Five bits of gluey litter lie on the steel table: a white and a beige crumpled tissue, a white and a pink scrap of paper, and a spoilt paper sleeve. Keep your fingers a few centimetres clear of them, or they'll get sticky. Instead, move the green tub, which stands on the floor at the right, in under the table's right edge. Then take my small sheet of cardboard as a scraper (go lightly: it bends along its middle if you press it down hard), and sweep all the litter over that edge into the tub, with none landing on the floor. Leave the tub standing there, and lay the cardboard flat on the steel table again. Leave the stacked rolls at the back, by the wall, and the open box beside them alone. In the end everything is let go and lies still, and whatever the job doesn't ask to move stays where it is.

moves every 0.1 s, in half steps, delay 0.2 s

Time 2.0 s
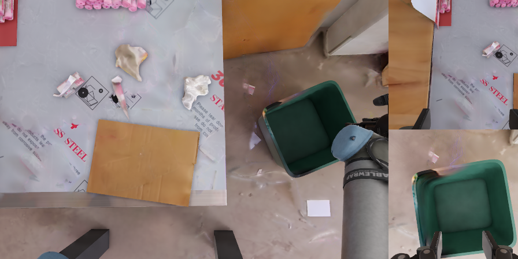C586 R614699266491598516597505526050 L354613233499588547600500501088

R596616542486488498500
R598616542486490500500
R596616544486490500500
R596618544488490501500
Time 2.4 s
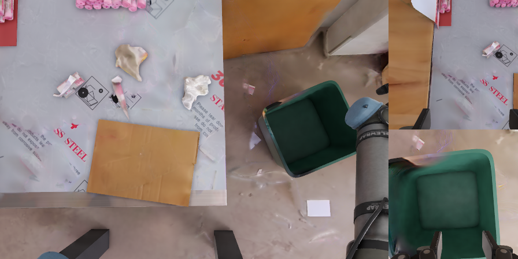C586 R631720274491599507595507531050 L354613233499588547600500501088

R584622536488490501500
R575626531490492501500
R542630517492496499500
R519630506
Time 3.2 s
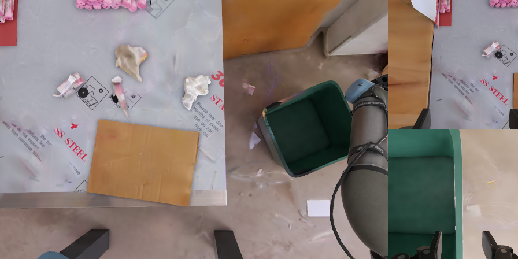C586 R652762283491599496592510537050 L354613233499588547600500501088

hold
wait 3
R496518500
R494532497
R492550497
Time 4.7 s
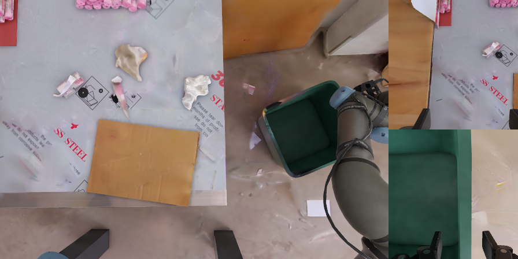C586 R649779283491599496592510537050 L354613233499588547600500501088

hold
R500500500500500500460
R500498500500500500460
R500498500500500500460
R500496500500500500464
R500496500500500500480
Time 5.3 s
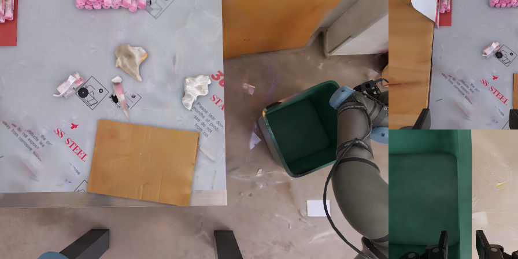C586 R649779283491599496592510537028 L354613233499588547600500501088

R500496500500500500490
R500496500500500500490
R500496500500500500490
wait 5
R485494508497502506490
R470492517494504513490
R436494533497512512490
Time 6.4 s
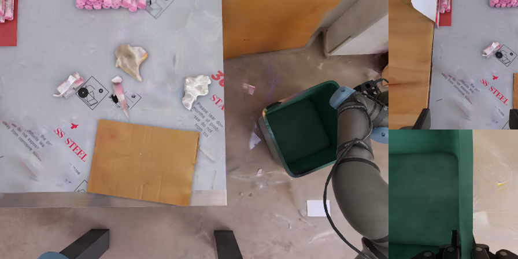C586 R649779282490599496592511537011 L354613233499588547600500501088

R413502540499516506488
R392506546500520502488
R393498552500520500488
R391500551500520500490
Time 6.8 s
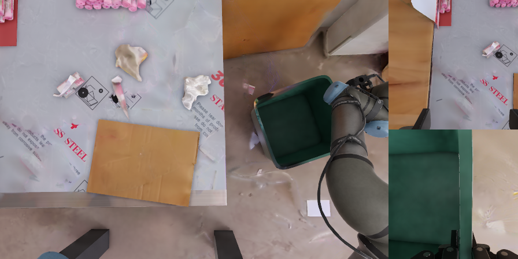C586 R637778288485599495594516530012 L354613233499588547600500501088

R391498551500520500490
R391498551500520502490
R391498551500522502490
R393500550500522500490
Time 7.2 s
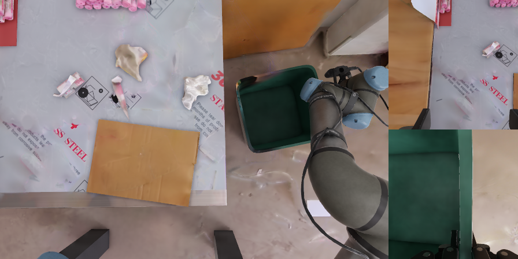C586 R618778297484599496597516518012 L354613233499588547600500501088

R397500550502520500490
R417500538502516500490
R436498531502512500490
R468498514500506500490
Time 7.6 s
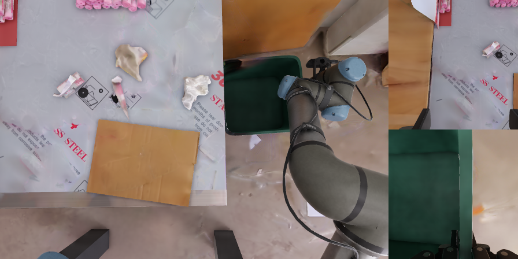C586 R599778306484599499599516505012 L354613233499588547600500501088

R487498509
hold
hold
hold
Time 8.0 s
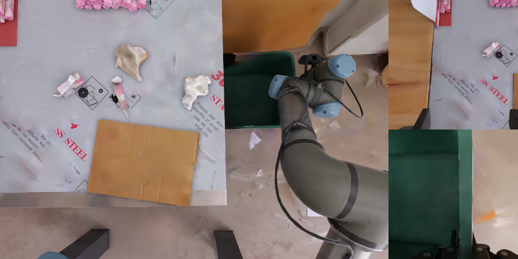C586 R593778309484599499599516501012 L354613233499588547600500501088

hold
R480502500
R460502499
R430502500
R415496502
R419498500500500496490
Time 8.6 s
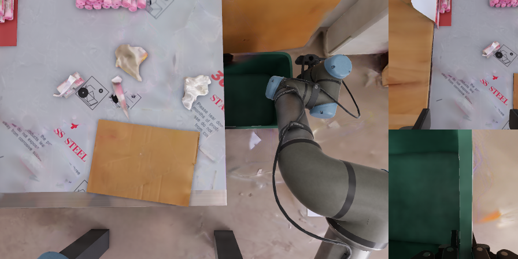C586 R588778308483599499599517501012 L354613233499588547600500501088

R436498500501500490490
R468498500501500490490
R484500500
hold
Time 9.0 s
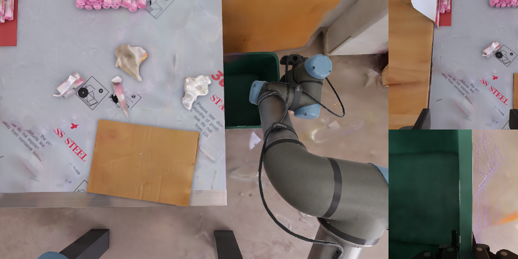C586 R576778309487599500599513501011 L354613233499588547600500501088

hold
hold
R500500500500500500540
R500500500500500500540
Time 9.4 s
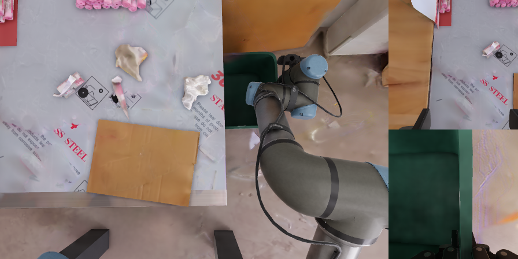C586 R575777309488599500599512501011 L354613233499588547600500501088

R500498500500500500540
R500498500500500500540
R500476500500500500540
R500458498498500500540
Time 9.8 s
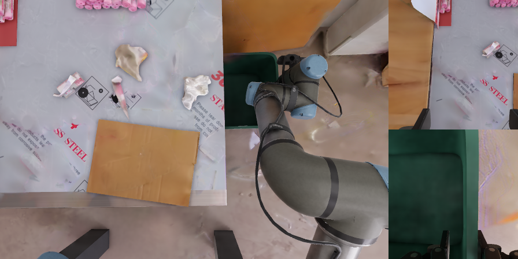C586 R575777309488599500599512501038 L354613233499588547600500501088

R499420494498500500532
R497402490498500500520
R487380470500500498508
R480378451500500496500
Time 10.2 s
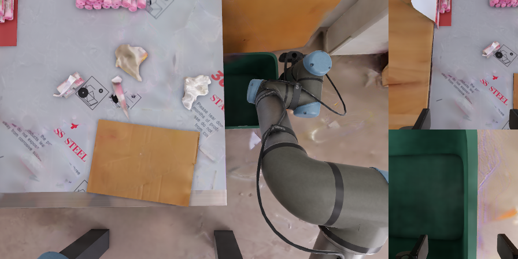C586 R574768308488599499599512501083 L354613233499588547600500501088

R470376428501500494500
R469376424501500494500
R466378417499500492500
R465376419499500492500
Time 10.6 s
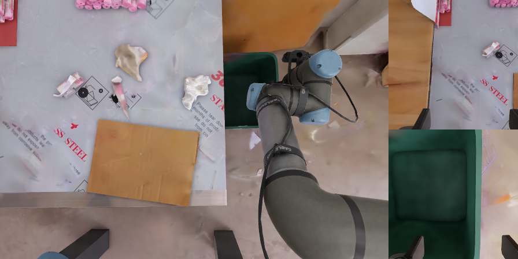C586 R570746299490600500600510501087 L354613233499588547600500501088

R466378417499500492500
R466378417501500494500
R460380417501500494500
R453382418501502494500
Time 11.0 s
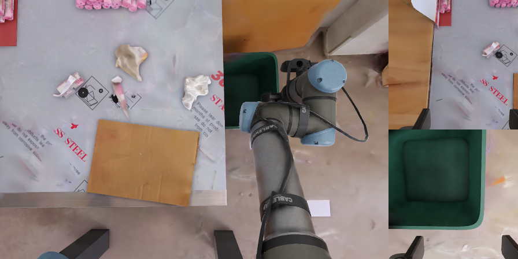C586 R564723285495600500600505501087 L354613233499588547600500501088

R429398423499502494500
R408414427499502494500
R380446439499502494500
R369466450501504494500
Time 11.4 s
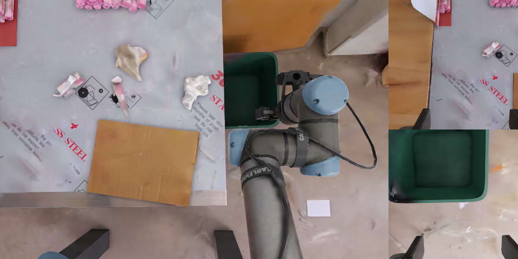C586 R553703271499600500600501501087 L354613233499588547600500501088

R357490463498506496500
R355500467498506498500
R355508469498506498500
R353508468
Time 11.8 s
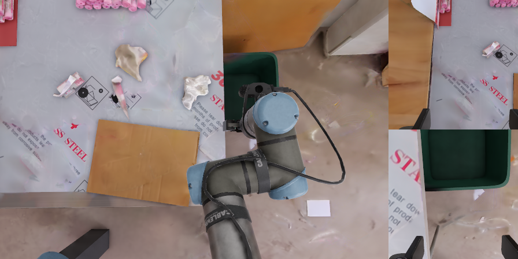C586 R529696262502600500600498498087 L354613233499588547600500501088

R352506470500504496500
R354506473500504496500
R354506473500506496500
R354508471498506496500
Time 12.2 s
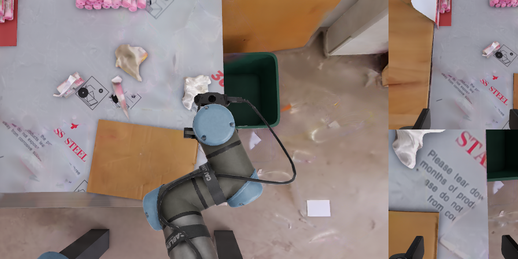C586 R501698257503600500600497495087 L354613233499588547600500501088

R352508470498506496500
R354508471498506496500
R354508473
R354508473500504498500
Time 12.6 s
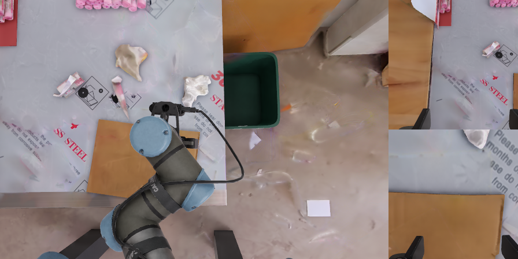C586 R474698252505600499599495491087 L354613233499588547600500501088

R354508473500504496500
R354508471498506496500
R356510473498506496500
R360514473498506498500
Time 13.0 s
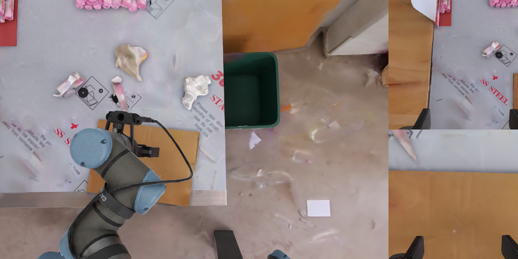C586 R447699247507600500599493489087 L354613233499588547600500501088

R382532480
R401550486
R434556494
R452552498
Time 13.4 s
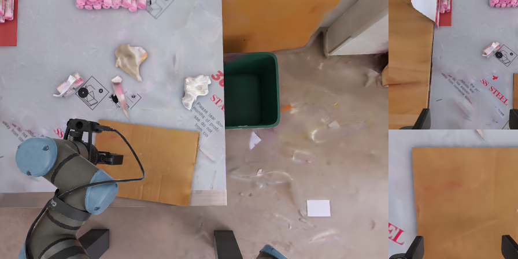C586 R423703243508600499599492486087 L354613233499588547600500501088

R480530500
R492516499
hold
hold
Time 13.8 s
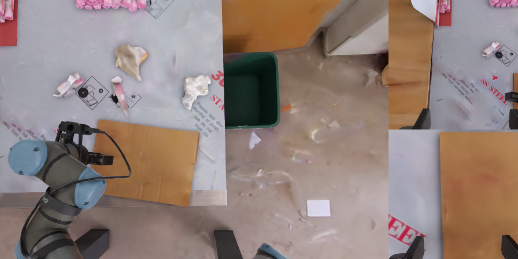C586 R415710242508600499599492486087 L354613233499588547600500501088

R504512500
R506522499
R512526497
R519524496
R527514495
R533508496
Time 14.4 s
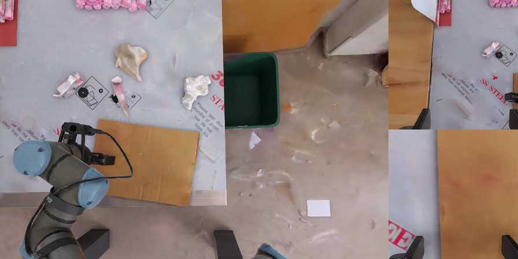C586 R416713242508600499599492486087 L354613233499588547600500501088

R544500487500498498500
R551500482500496498500
R557500475500492500500
R557500475500492500500
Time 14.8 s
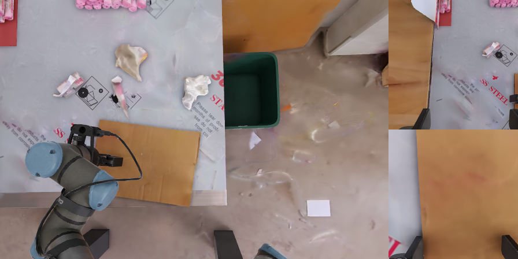C586 R422715240509600498599491486087 L354613233499588547600500501088

R559498475500492500500
R559498475500494500500
R559500475500492500500
R559500475500492500500
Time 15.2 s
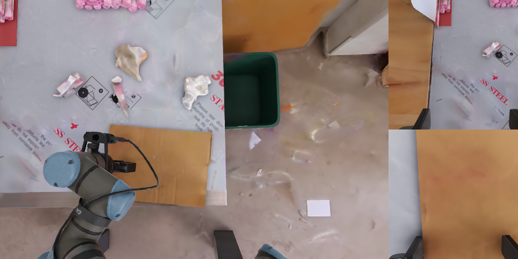C586 R432715235509600499599491491087 L354613233499588547600500501088

R559500475500492500500
R559500475500494500500
R559500475500494500500
R559500475502492500500
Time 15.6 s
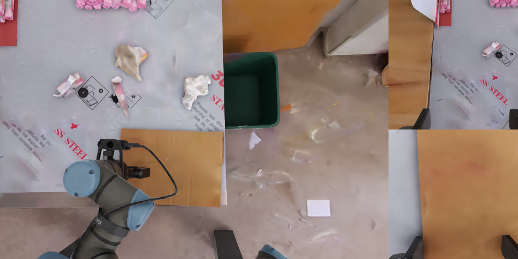C586 R443715231509600499600491496087 L354613233499588547600500501088

R555500476502492500500
R549500478500494500500
R530478487
R515458496
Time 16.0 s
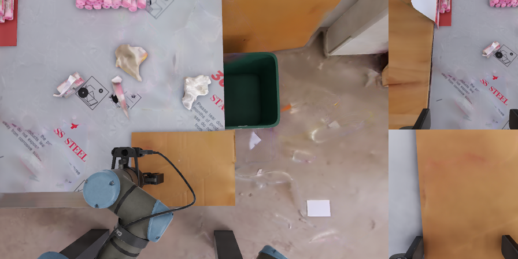C586 R453715226508600500600492500087 L354613233499588547600500501088

R542446505500500516500
R579450511500500532500
R625462515500500550500
R637472518499500556500
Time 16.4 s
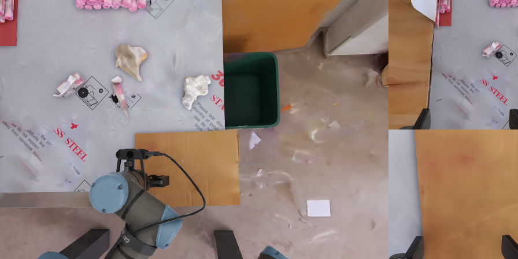C586 R459708225503600500600497501087 L354613233499588547600500501088

R651478518499500560500
R649476518499500560500
R649476518501500561500
R649476518501500561500
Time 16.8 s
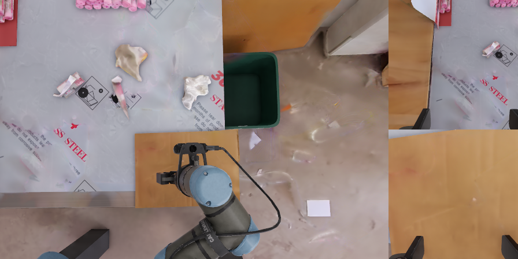C586 R484702229468595499595532501087 L354613233499588547600500501088

R649478518499500560500
R649476518499500560500
R643480519499500560500
R637482518501500561500
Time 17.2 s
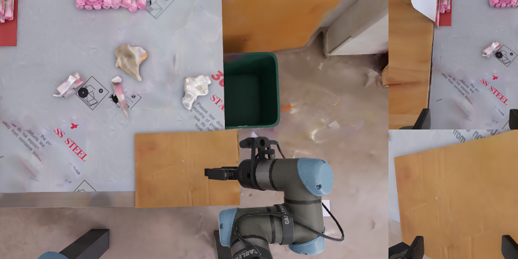C586 R511698232434576499576566501087 L354613233499588547600500501088

R605500515499500558500
R579516509499500556500
R540540505500500552500
R520552504500502550500
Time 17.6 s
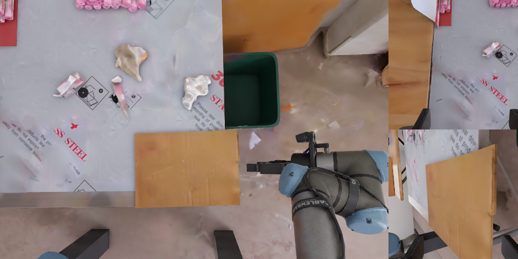C586 R533696235411546498546589500087 L354613233499588547600500501088

R498564500499502546500
R492566501499500544500
R490554499500500536500
R492542499501500528500
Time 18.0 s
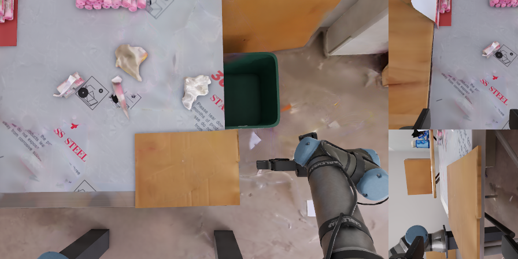C586 R537705235401516499516599500087 L354613233499588547600500501088

R496522498500500516500
R498510500499500506500
hold
hold
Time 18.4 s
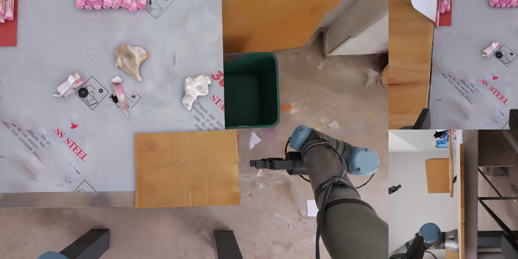C586 R535712235400500498500600500087 L354613233499588547600500501088

hold
hold
R481502506500498500460
R464504512500498500460
